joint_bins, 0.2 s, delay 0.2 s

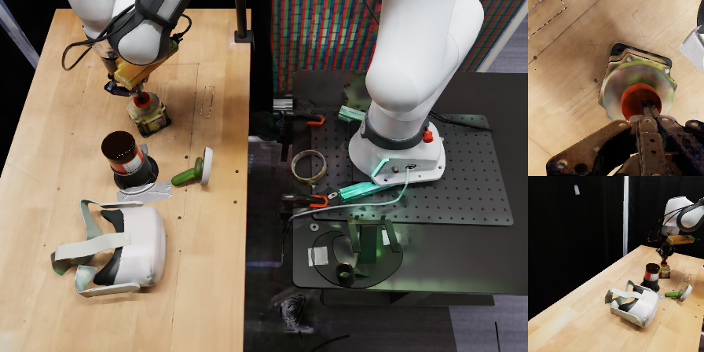R joints -36 23 29 -121 -17 142 39, 574 -71 102, 0 0 -100, 58 82 0, 0. Camera 232 507 860, 4 -45 -89, -100 -7 0

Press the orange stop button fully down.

125 118 132 129 137 119 122 116
